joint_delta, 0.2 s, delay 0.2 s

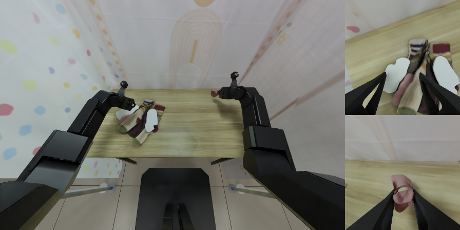R joints -24 12 -7 -65 -19 21 51, 676 -275 115, 65 25 -72, 18 -97 -17, 37. L joints 19 -28 -17 75 30 -15 -58, 608 289 95, 47 -18 -87, -36 -93 -1, 74. Torso joints 20. Base. Camera 220 23 629, 50 0 -87, 1 -100 0

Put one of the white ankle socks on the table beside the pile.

R439507500578554431514494 L498502501497498500500501 B500500500
